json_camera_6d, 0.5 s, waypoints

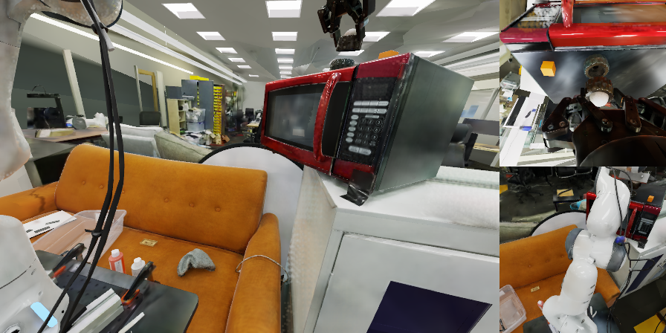R 268 -341 471, 46 72 52, -44 -33 84, 62. Camera 817, 7 -94 -34
{"arm": {"position": [0.268, -0.341, 0.471], "rotation": [-0.771, 0.614, -0.166, -0.441, -0.328, 0.836], "gripper": 0.062}}

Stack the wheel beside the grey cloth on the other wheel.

{"arm": {"position": [0.266, -0.342, 0.470], "rotation": [-0.771, 0.614, -0.168, -0.442, -0.327, 0.835], "gripper": 0.022}}
